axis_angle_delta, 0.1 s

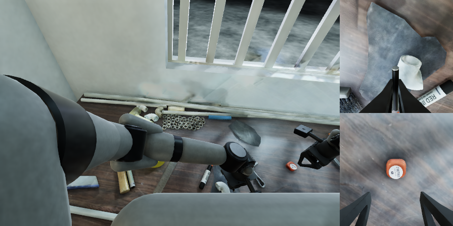R 386 -466 90, 15 8 -99, 51 -86 0, 60. L 309 -166 54, -2 3 -100, -30 95 3, 7. Base. Camera 63 60 686, 70 0 -72, 0 -100 0

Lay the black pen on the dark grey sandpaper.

right gripper: 6.1
left position: -0.3 -0.5 -1.3; rotation: -0.18 0.49 -0.85 0.4; gripper: 0.0
base: 0.0 0.0 0.0
